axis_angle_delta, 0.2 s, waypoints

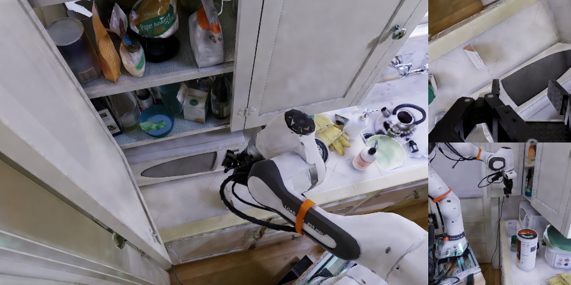R 456 27 415, 24 23 -94, 77 54 33, 55. Camera 223 304 1314, 35 -29 -89, -64 -77 0

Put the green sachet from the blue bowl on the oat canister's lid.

position: 4.4 1.0 1.5; rotation: 0.09 -0.22 -0.97 10.4; gripper: 5.5
